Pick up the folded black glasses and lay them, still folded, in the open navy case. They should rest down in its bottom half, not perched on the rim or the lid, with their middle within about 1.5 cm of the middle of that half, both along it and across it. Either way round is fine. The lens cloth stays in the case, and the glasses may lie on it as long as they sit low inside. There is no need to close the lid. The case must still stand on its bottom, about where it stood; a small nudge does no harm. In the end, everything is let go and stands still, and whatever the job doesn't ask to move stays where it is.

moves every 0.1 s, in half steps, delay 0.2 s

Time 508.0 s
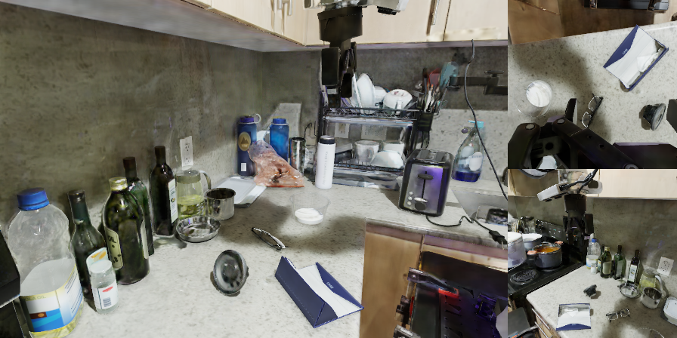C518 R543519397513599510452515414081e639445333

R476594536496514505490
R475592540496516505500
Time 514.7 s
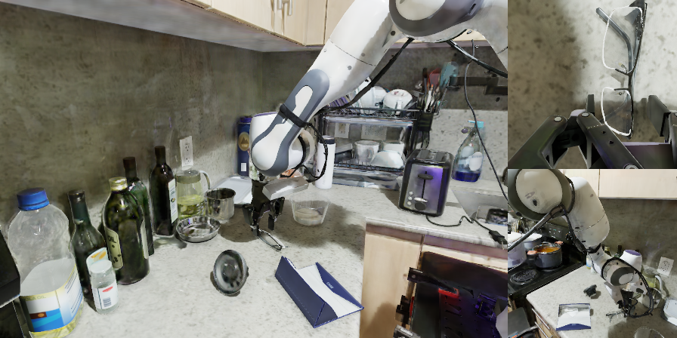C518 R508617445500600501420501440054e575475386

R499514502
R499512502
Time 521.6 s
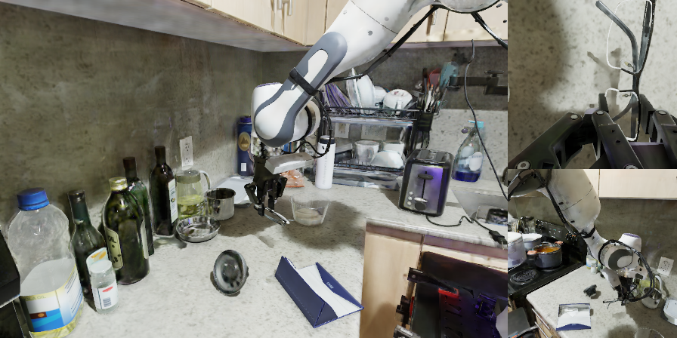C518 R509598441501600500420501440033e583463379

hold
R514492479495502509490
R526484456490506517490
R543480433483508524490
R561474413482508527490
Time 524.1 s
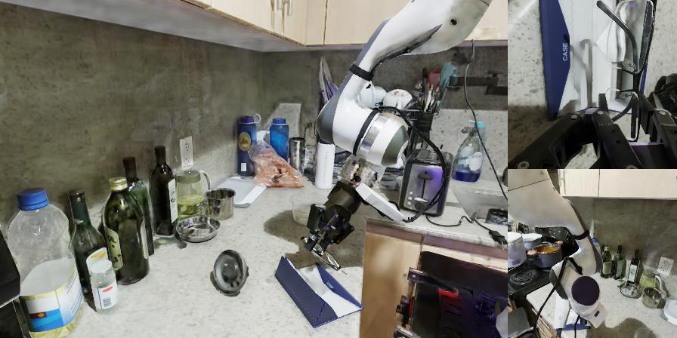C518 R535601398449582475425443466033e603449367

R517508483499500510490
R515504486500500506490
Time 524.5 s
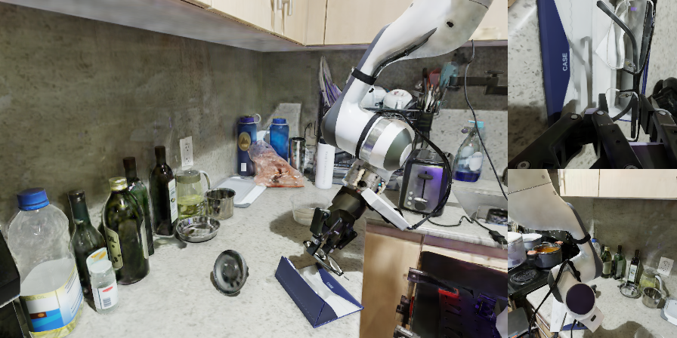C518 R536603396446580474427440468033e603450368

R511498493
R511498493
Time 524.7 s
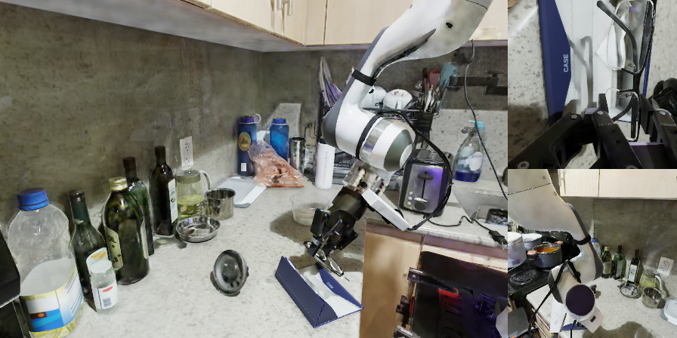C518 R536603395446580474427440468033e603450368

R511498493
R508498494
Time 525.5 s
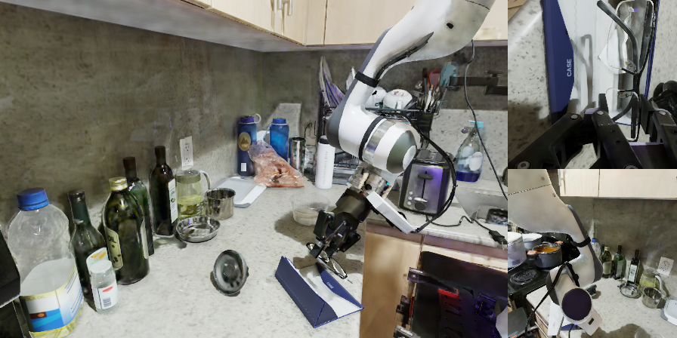C518 R538603394444579474428439467033e604450368

hold
hold
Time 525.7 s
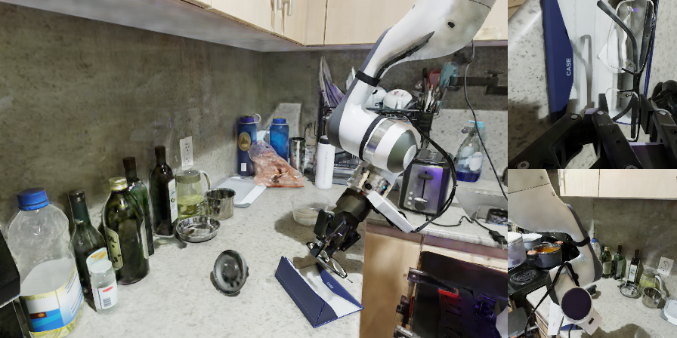C518 R538603395444579475428439467033e604449368

hold
hold
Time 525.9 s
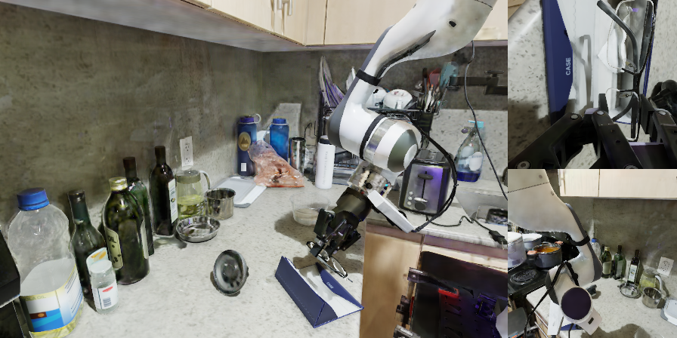C518 R538603395444579475428439467033e604449367

hold
R483522500498498499490
R468538501
R466542501
R462552499
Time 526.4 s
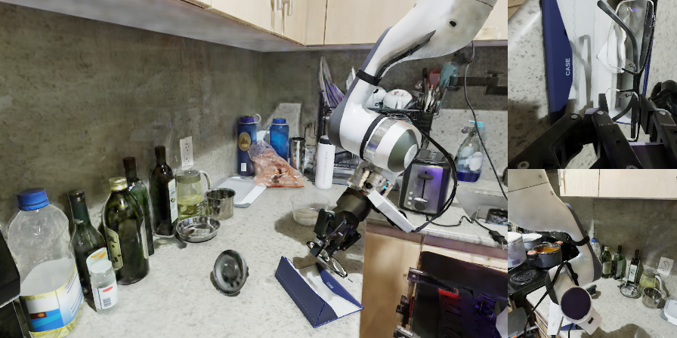C518 R537603394444579475428438467033e604449368

R464556500
R466558501
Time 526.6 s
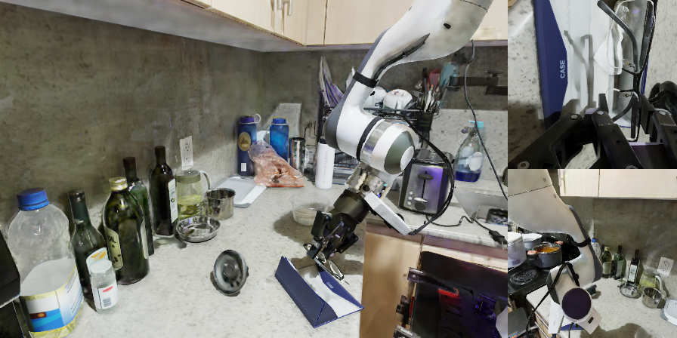C518 R535604393443578474429437468033e603450369

R470554502504496495490
R474548501504496495490
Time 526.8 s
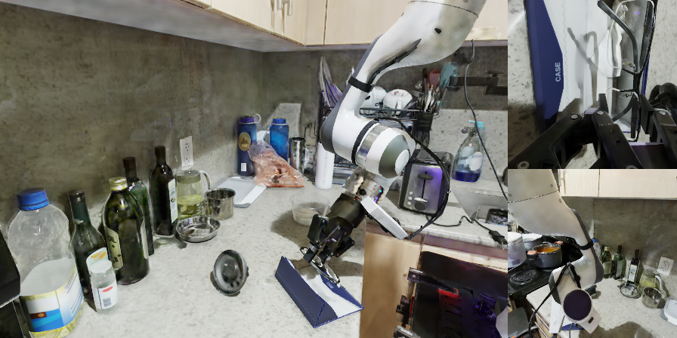C518 R533606393442577473429437468033e601452372

R478544503504496495490
R480540503504498495490
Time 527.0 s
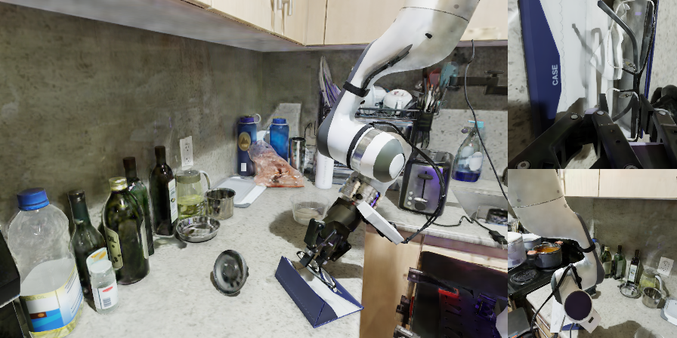C518 R532608392442577473430436468033e599453374

R480538503506498496490
R484534503506498496490
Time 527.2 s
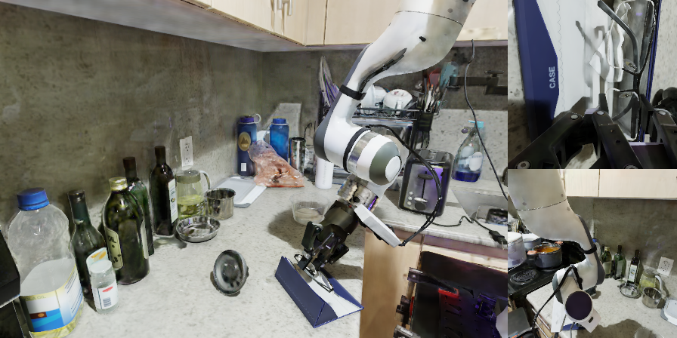C518 R530609391443577472430436468033e598454376

R487534502504498495490
R487534502504496495490
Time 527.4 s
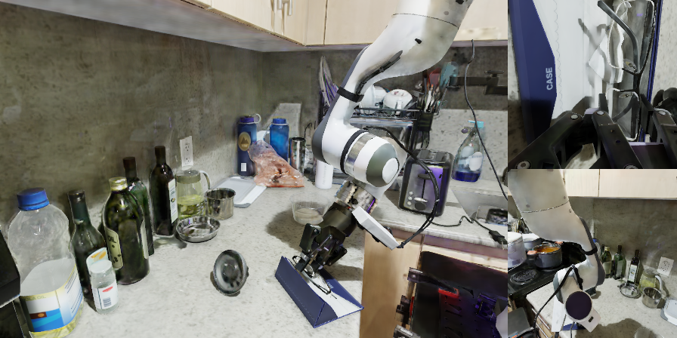C518 R529610391442577473430436468033e597455376

R490530505504496495490
R492528506505498493490
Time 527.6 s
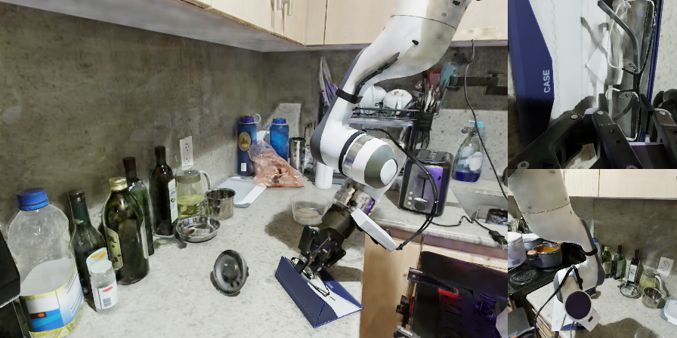C518 R528611390442577473430436468033e596456377

R493526508505498493490
R495526507505498493490
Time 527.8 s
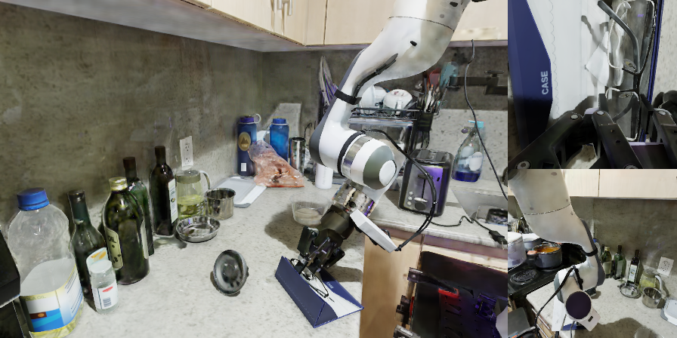C518 R528611390442577472430436468033e596456377

R495524507504498495490
R495524507504498495490
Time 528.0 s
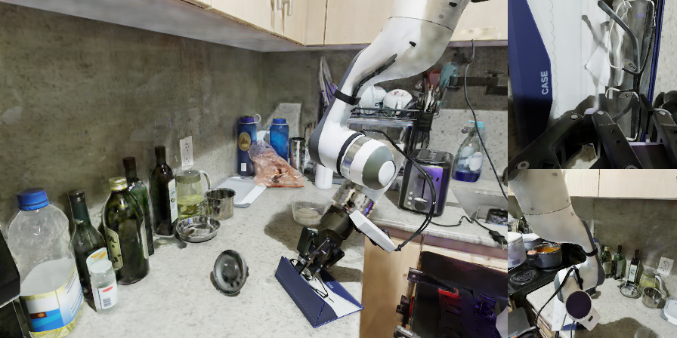C518 R528612390442577473430436468033e595456377

R495522507
R496518505
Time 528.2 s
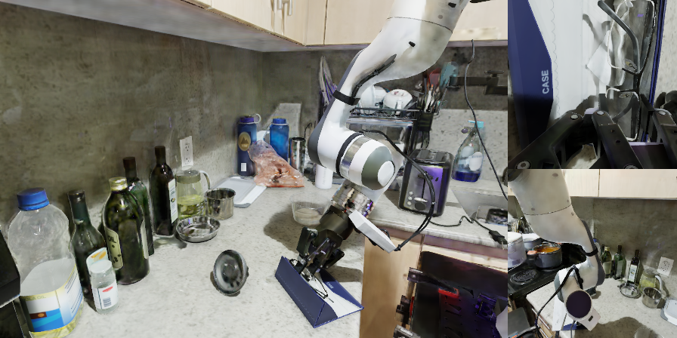C518 R527612390443578473429437467033e595456378

R499512504
R501504504
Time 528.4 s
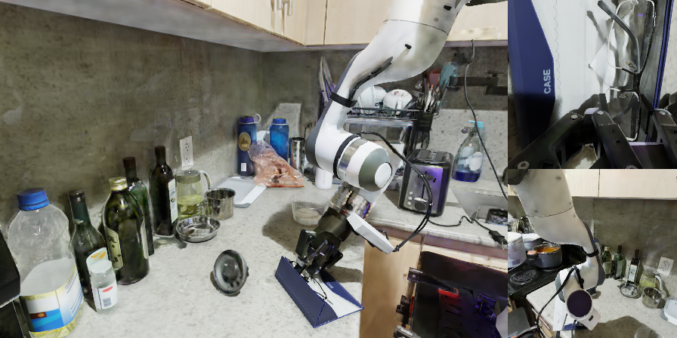C518 R527614390444578473429438467033e594457379

R502498505
R503496503
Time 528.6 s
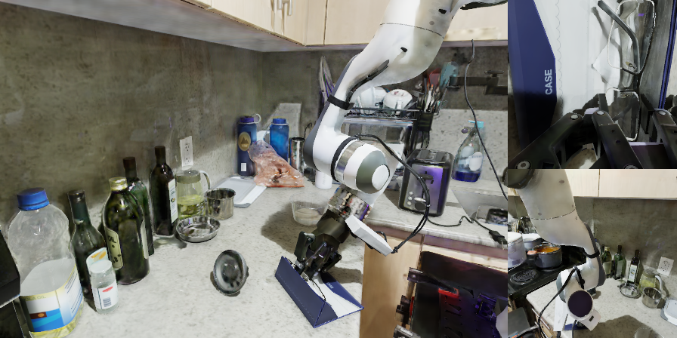C518 R527615390445579473429438466033e593458380

R503494503
R502494501
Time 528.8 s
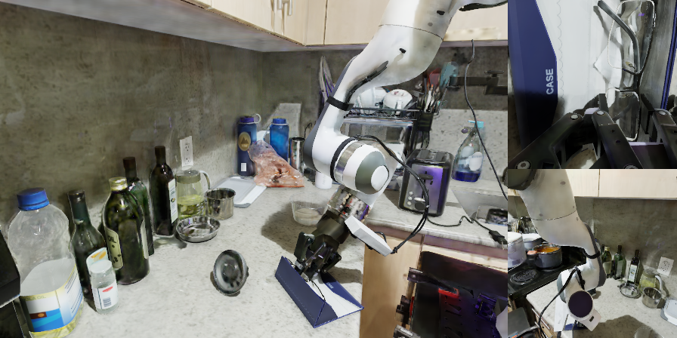C518 R527615391445579473429439466033e593459380

R503494499
R501494498
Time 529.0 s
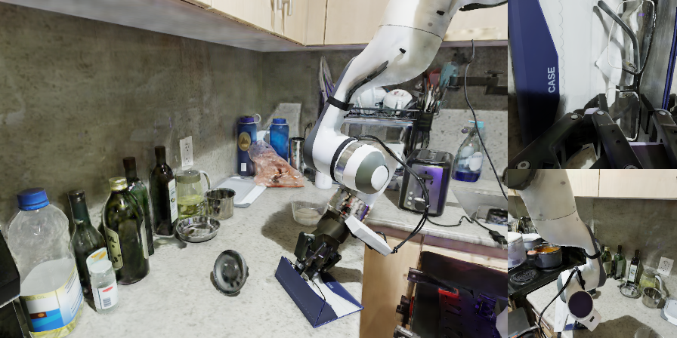C518 R527615391445579473429439466033e593459380

R501494498
R501494498
R501494498
R501494498
R501496498
R503496497
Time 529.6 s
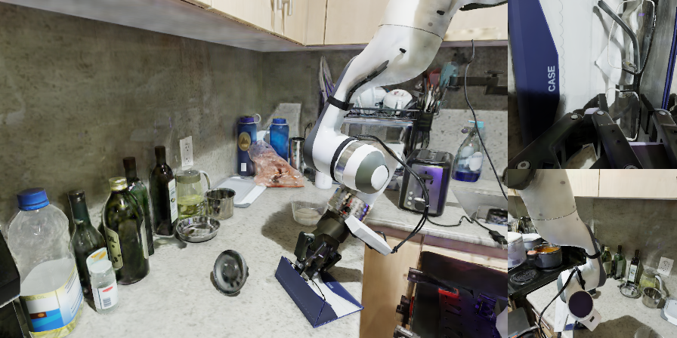C518 R527615391445579474429439466033e593458380

R504498495
R504498495
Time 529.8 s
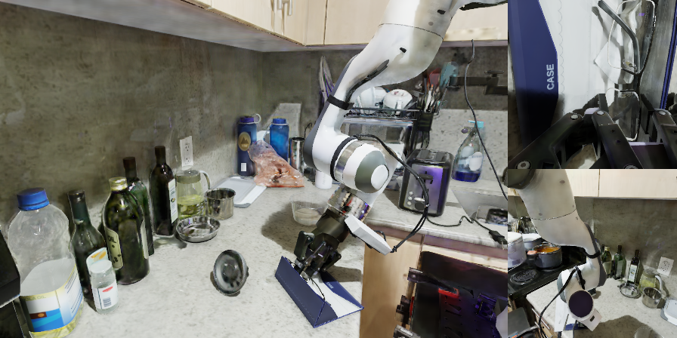C518 R527615391445579474429439466033e593458380

R502498494
hold
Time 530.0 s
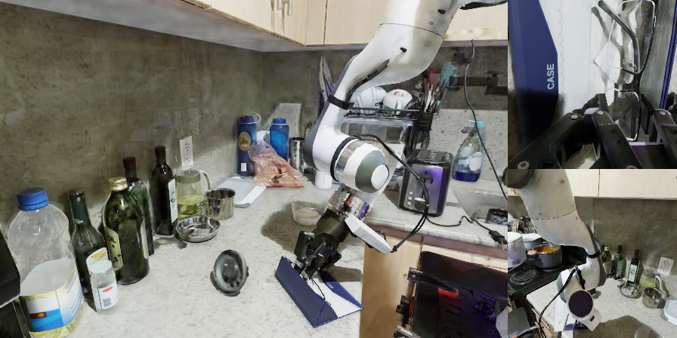C518 R527615391445579474429439466033e593458380

hold
hold
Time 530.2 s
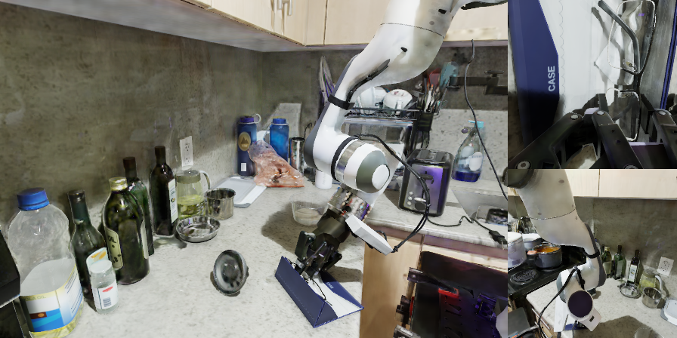C518 R527615391445579474429439466033e593458380

hold
hold
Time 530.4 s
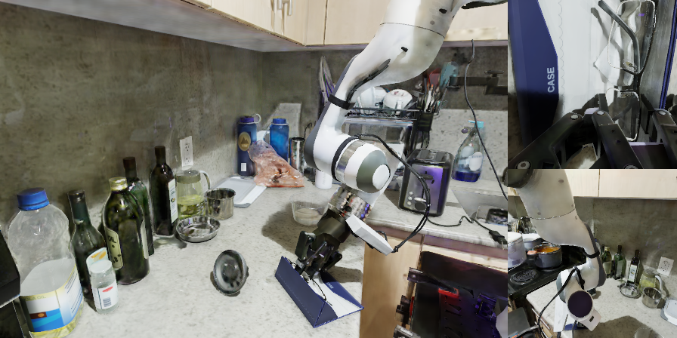C518 R527615391445579473429439466033e593458379

R499500502500500500514
R499500502500500500508
R499500502500500500508
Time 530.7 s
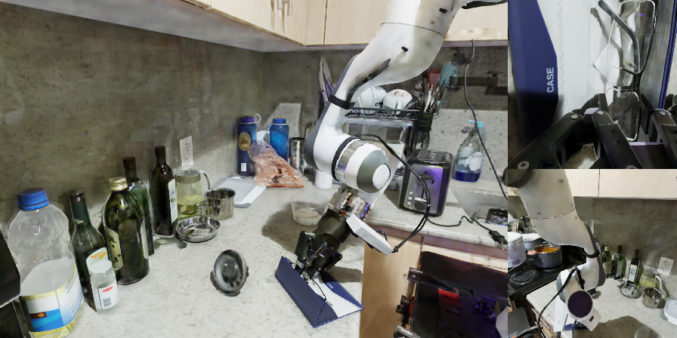C518 R527615391444579473429438466032e593458379

hold
hold
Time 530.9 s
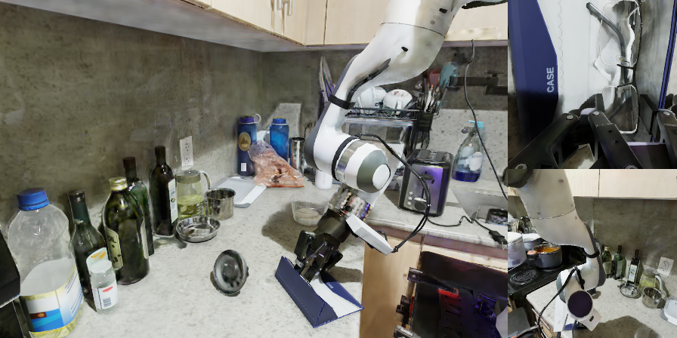C518 R527615391444579473429438466039e593458379

hold
hold
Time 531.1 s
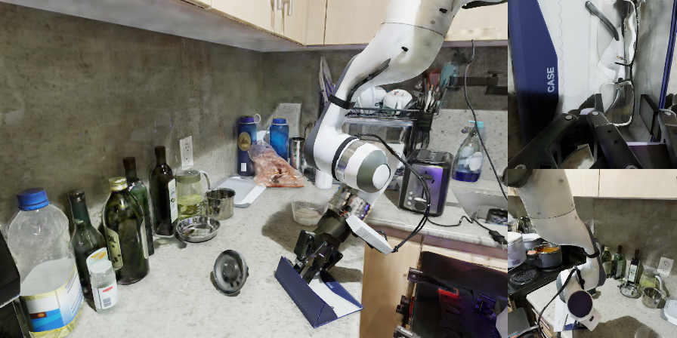C518 R527614391444579473429438466040e593458379

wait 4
R506496502
R511490506
R524474511
R536458513
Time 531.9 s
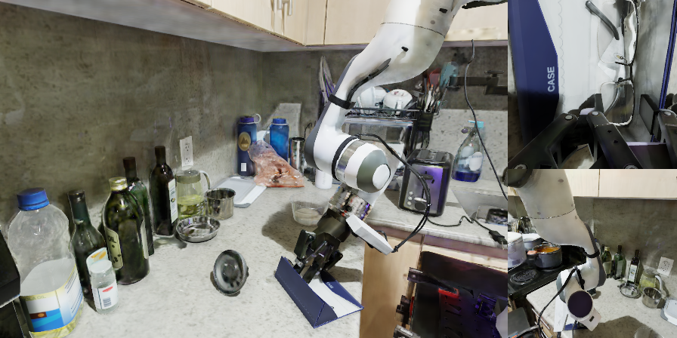C518 R527614391444579474429438466040e593458379

R551438518
R562420522
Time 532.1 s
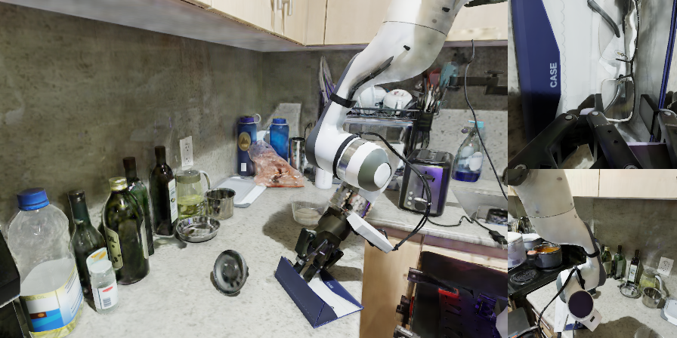C518 R528613392444579474429438466040e594457378

R570410525500502500515
R572404526500502500515
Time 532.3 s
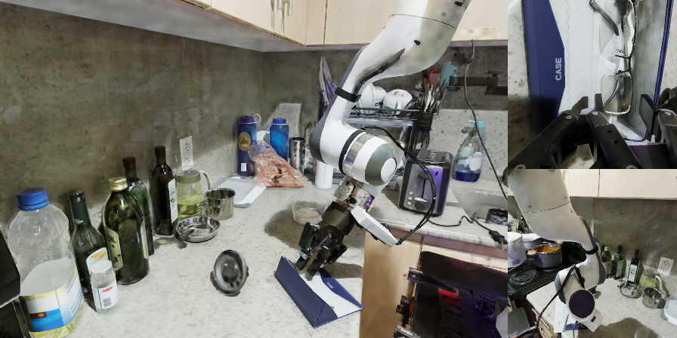C518 R531610394445579473429439465040e597454375

R554430515500502500512
R537456505
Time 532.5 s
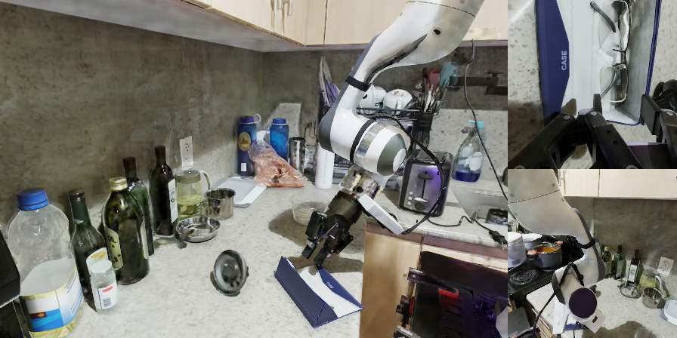C518 R534605396445579473429438466043e601452372

R523480495
R515496495
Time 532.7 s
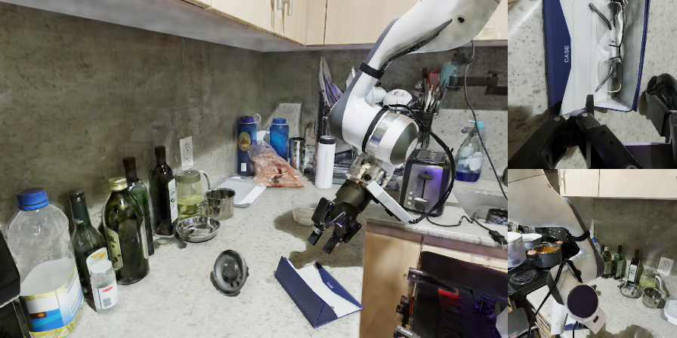C518 R538598398444579474429438466055e607448365

R511502498
R508502501
